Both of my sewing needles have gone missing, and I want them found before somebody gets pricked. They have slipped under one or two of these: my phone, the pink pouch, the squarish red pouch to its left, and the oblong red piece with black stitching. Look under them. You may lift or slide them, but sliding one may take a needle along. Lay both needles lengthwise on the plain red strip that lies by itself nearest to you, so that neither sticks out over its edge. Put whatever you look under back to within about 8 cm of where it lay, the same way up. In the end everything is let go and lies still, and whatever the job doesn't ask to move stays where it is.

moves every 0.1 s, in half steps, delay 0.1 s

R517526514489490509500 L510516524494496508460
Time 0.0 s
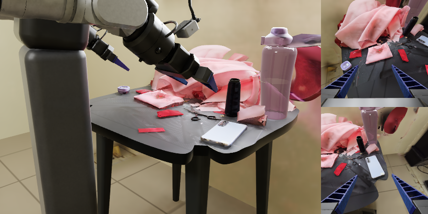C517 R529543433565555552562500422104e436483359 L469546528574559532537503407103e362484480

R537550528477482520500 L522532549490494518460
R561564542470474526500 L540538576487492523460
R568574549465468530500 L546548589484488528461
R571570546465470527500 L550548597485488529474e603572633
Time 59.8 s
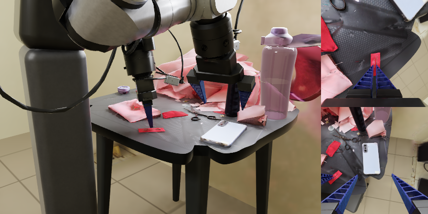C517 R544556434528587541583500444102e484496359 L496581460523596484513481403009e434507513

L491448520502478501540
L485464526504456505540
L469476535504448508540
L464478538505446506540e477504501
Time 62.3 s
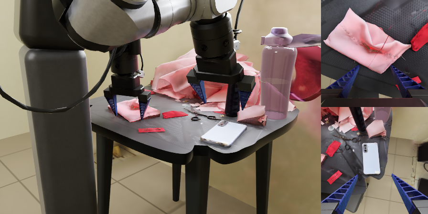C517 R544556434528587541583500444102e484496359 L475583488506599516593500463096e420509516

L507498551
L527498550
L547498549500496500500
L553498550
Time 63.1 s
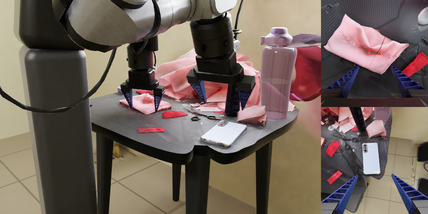C517 R544556434528587541583500444102e484496359 L488583508506598516594500465096e427504525

L552498548
L546498543
L538498536498496499500
L522498517
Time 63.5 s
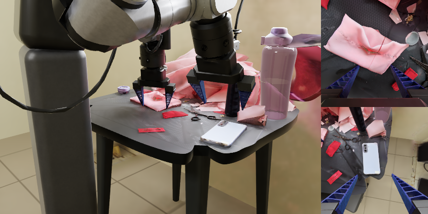C517 R544556434528587541583500444102e484496359 L498583517505599516594500467096e434502527

L508498506
hold
hold
hold
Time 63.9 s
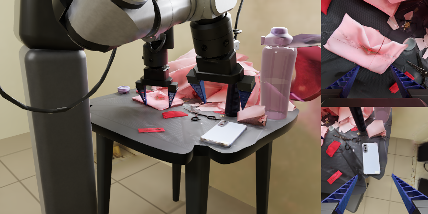C517 R544556434528587541583500444102e484496359 L499583519505599516595500468096e435501528

hold
hold
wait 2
L493478486
L484456470
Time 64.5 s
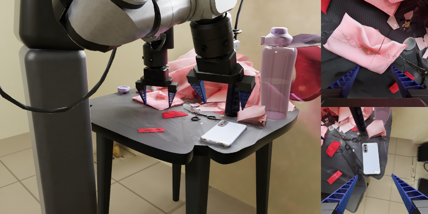C517 R544556434528587541583500444102e484496359 L499582518505599516595500468096e435501528

L466430475
L451412486
L444420503513518492500
L442438514525538485500
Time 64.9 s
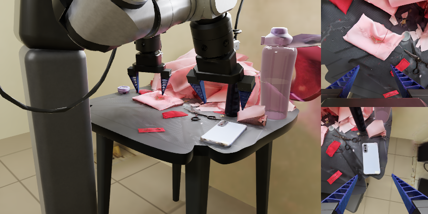C517 R544556434528587541583500444102e484496359 L492567515507598518594500466096e430500532

L434452515526542486500e441462562
L437456518523538487500e444454564
L454468515517530490500
L465480505512520493500
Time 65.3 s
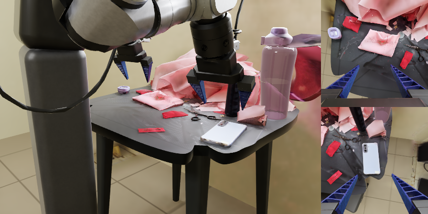C517 R544556434528587541583500444102e484496359 L480557519523592531581499442096e418493542

L481490504507510497500
L490498500
hold
hold
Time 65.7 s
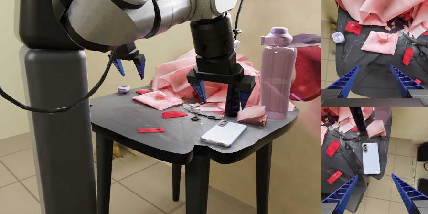C517 R544556434528587541583500444102e484496359 L477555519527591533577500436096e415491544

hold
hold
hold
hold
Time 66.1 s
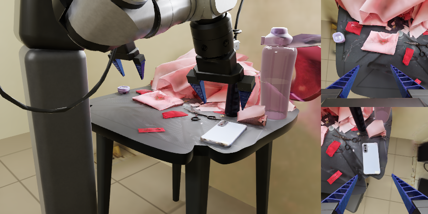C517 R544556434528587541583500444102e484496359 L477555520527591533577500436096e414491544

hold
hold
hold
hold
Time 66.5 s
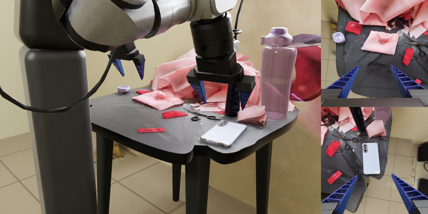C517 R544556434528587541583500444102e484496359 L477555520527591533577500436096e414491544

hold
hold
hold
hold
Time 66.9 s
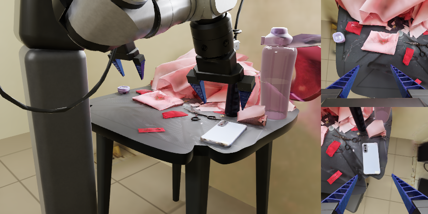C517 R544556434528587541583500444102e484496359 L477555520527591533577500436096e414491544

done
